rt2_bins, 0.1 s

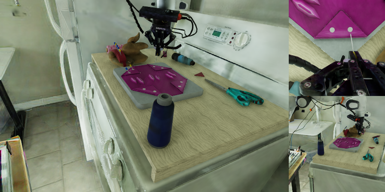R 689 157 132, -1 4 -100, -53 85 4, 6. Camera 217 -372 348, 52 67 -53, 81 -59 5

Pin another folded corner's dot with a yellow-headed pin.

0 127 127 127 128 128 128 254
